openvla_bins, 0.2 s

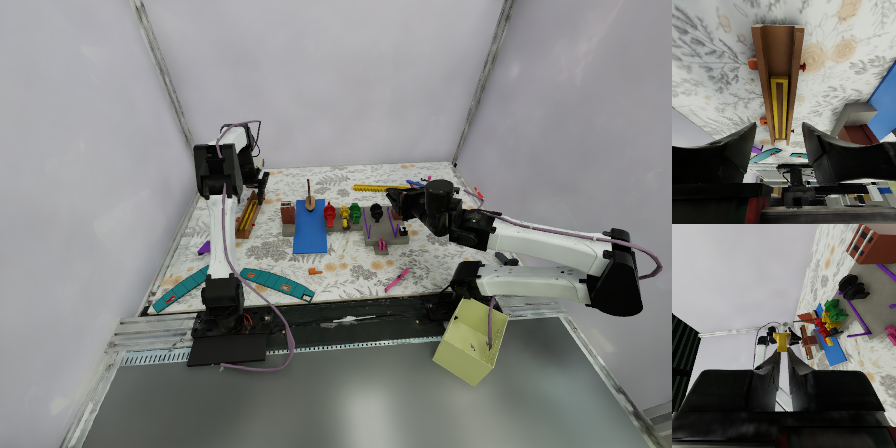R 155 -88 779, -27 -52 81, 8 82 56, 10. L -314 -88 1033, -3 68 73, 100 6 -2, 75. Camera 707, 0 -73 -69

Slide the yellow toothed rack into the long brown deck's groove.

128 129 128 129 129 127 0 128 128 128 128 128 128 223
